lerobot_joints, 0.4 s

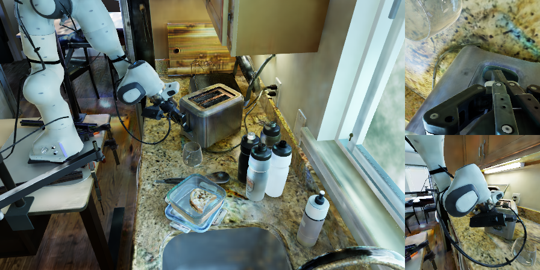R joints 2 9 -9 -154 -9 195 -35, 532 -53 97, 52 -5 -85, -50 79 -35, 0. Camera 474 -1119 837, 10 80 -59, 99 -12 0
{"j1.pos": 1.6, "j2.pos": 8.5, "j3.pos": -9.3, "j4.pos": -154.0, "j5.pos": -9.3, "j6.pos": 194.5, "j7.pos": -34.7, "grip.pos": 0}

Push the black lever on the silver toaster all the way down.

{"j1.pos": 3.2, "j2.pos": -1.1, "j3.pos": -11.5, "j4.pos": -156.8, "j5.pos": -8.6, "j6.pos": 187.8, "j7.pos": -36.4, "grip.pos": 50}
